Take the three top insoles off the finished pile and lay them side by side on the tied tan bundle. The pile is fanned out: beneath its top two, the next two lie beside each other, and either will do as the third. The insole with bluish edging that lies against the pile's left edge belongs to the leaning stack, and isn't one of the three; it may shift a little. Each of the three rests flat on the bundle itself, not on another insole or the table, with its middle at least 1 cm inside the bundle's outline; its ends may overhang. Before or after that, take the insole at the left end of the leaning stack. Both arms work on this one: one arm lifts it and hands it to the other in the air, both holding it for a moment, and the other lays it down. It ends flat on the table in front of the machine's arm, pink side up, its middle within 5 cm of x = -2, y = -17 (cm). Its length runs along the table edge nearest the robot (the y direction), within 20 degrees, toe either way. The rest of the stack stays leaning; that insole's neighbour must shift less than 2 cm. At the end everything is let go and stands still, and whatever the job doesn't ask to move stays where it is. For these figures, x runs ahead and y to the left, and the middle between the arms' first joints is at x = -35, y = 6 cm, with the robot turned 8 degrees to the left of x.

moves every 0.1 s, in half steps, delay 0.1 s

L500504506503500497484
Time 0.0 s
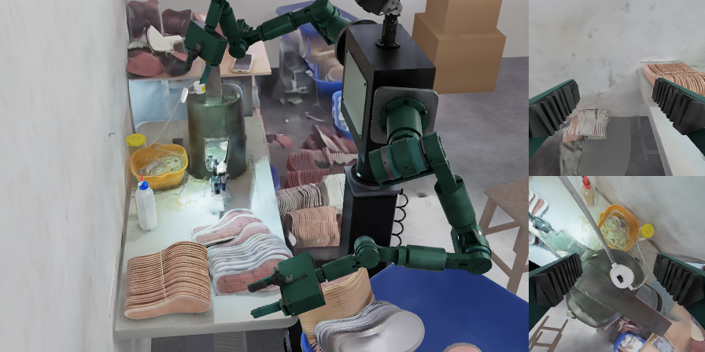C535 R444733737467594497434480572080e480721771 L492782517408538491491501600080e631760530

R500500494 L501508510507502494484
R500500494 L498516523513504486492
L497522534517504479500
L496530553523508471500
L495538564530510467500e424526422
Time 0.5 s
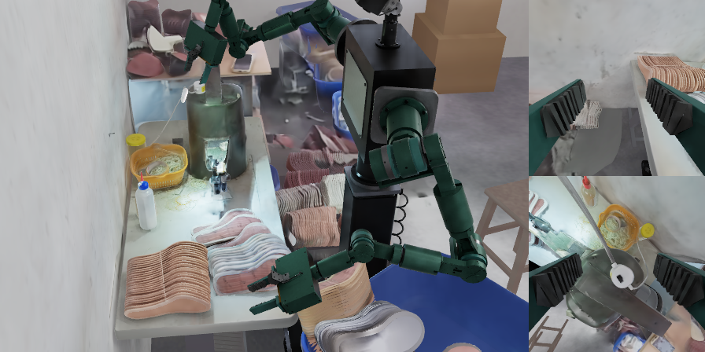C535 R444733737467594497434480572080e480721771 L491787524414550499493490599065e625763523

L495540570533510464500e406526425
L495542570533512462500
L494540573533512462500
L494540573533512462500
L492538575535512461500
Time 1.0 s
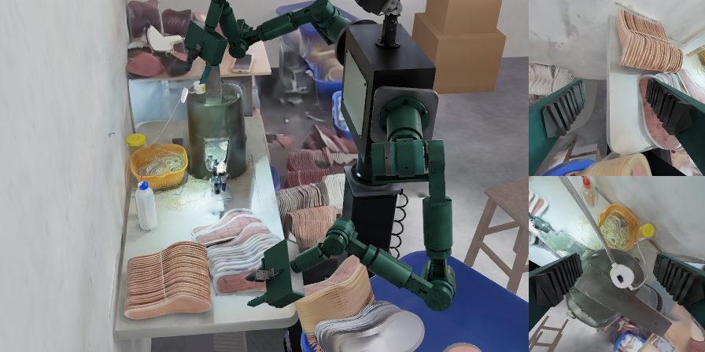C535 R444733737467594497434480572080e480721771 L490799543437573526494462592065e601769509

L492538575535512461500
L494538574535512461500
L494538574535510461500
L495538572527508470500
L495540570521508478500
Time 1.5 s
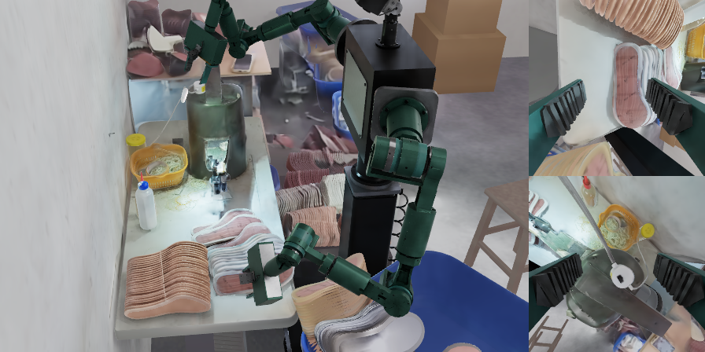C535 R444733737467594497434480572080e480721771 L489811562468578554484440578065e578772508

L498538561513504488500
L500532550507502494500
L503524534
L500514523
L501504512
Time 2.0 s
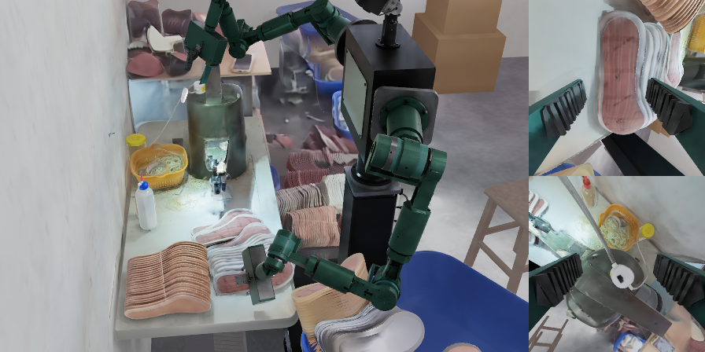C535 R444733737467594497434480572080e480721771 L488820575477576561480435574065e573774514

L501500504
hold
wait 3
L498504507
L496512514500502500500
L492522523498504501500
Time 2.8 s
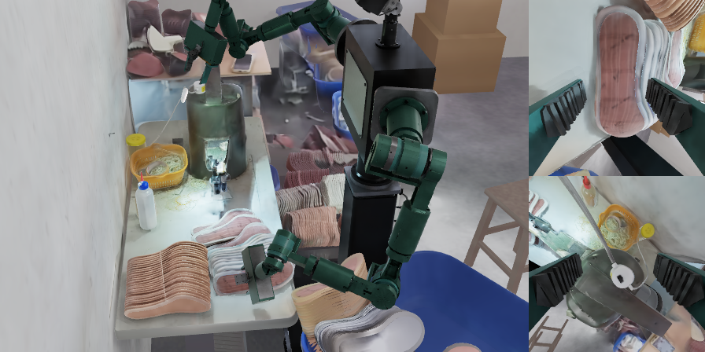C535 R444733737467594497434480572080e480721771 L488821576478576561481435574065e572774516

L492528529
L496522524
L501516516
L499506513
L497502511
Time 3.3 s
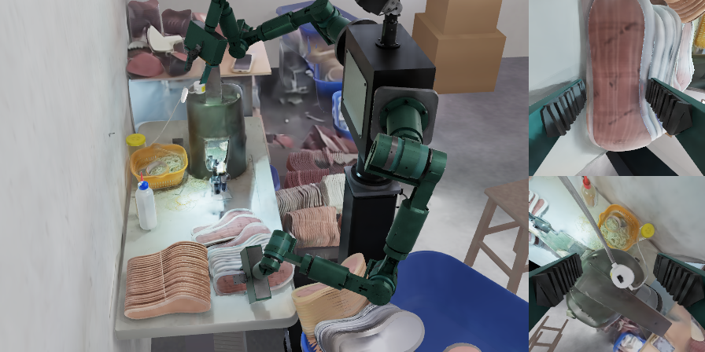C535 R444733737467594497434480572080e480721771 L487826582478576561482436574065e571775520

L498500507500500500482
L501500502500500500482
L500500500500500500488
L500500500500500500488
L500498500500500500488
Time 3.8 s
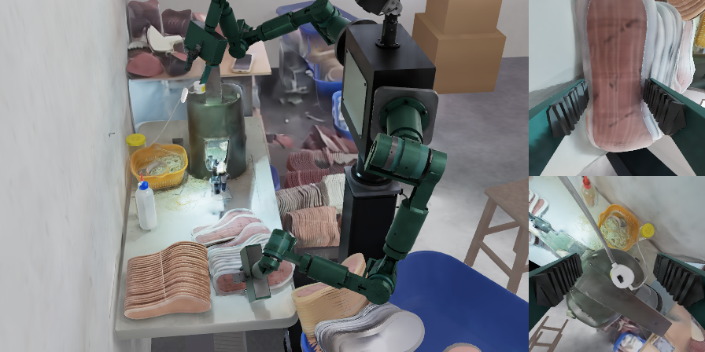C535 R444733737467594497434480572080e480721771 L487826583478577561482436575059e570775521

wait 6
R507500496499498498500 L501496498
R514502490 L503488495
R531506477498494494500 L506474490
R547512468497490490500e499496502 L509464487496500501490
R567516450496486487500e498498492 L507448490489498505490
R579518440497482482500 L507438496484496509490
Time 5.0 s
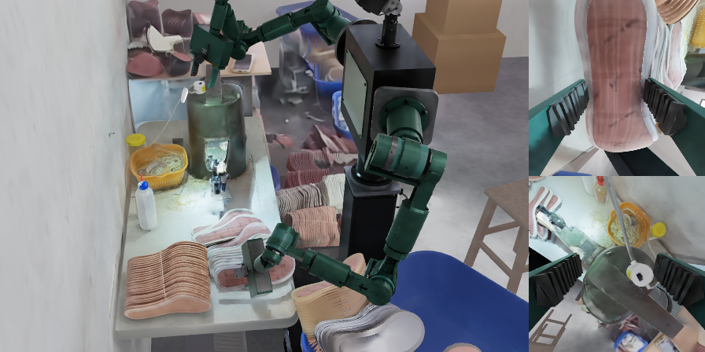C535 R452735731473596493429485569080e480722768 L488819582477577559482437576059e570775520

R583524418495486483500 L505428503480496510490
R582528402493494483500 L506422507478496510490
R568530387492504488500e504520418 L501426525475496513490
R554530381493512491500e508512425 L498434538473496514490
R533528381496520495500 L493444556473494514490
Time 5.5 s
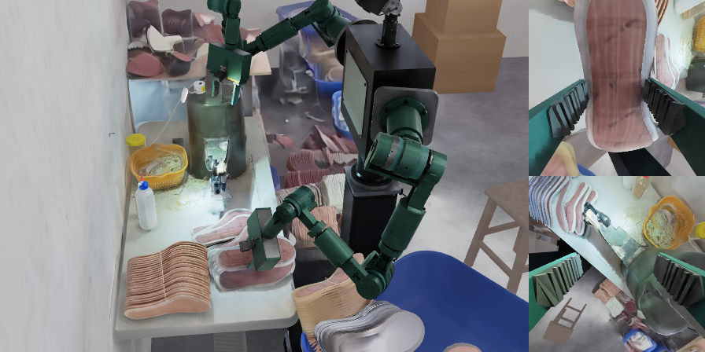C535 R471742707487598487426499567080e481727749 L489801584468586541484453587059e565775527

R518528379496530499500 L490454567471494516490
R509528379496534501500 L488464576471496516490
R505528380496534501500e513492428 L487472579473494514490
R504528381498534501500e516486431 L488474582473494514490
R502526383498532501500 L486474583473496514490
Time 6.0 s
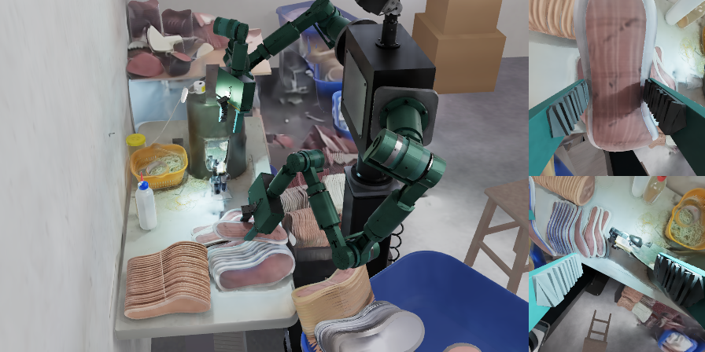C535 R475750675484598488449502586080e486729727 L487792602455588515483475595059e553771549

R505526380496534501500 L487476579475496513490e453460576
R505528380496534501500 L490478574477494513490e451456568
R504532382496530501500 L490482559480496510490
R501536387498528501500 L490482553484498509490
R496542405498520501500 L493486541488498508490
